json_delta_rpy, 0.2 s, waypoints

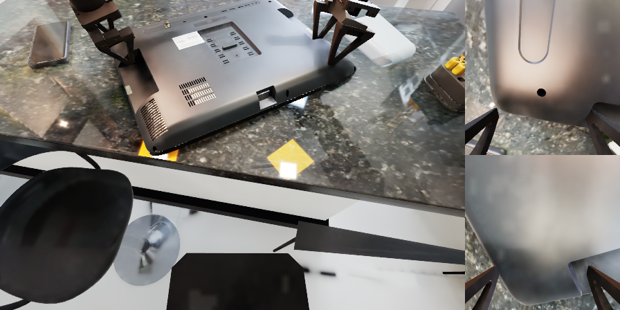R 632 -169 44, -18 20 -96, 98 6 -17, 100. L 642 269 42, 16 -4 -99, -82 -56 -12, 100. Base. Camera 218 24 308, 50 0 -87, 0 -100 0

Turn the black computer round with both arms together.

{"right": {"position": {"x": -4.0, "y": -4.0, "z": -3.0}, "rotation": {"roll": -0.3, "pitch": 0.6, "yaw": 0.1}, "grip": 0.99}, "left": {"position": {"x": 0.8, "y": -0.6, "z": 0.3}, "rotation": {"roll": -0.1, "pitch": -0.4, "yaw": 0.6}, "grip": 0.99}}
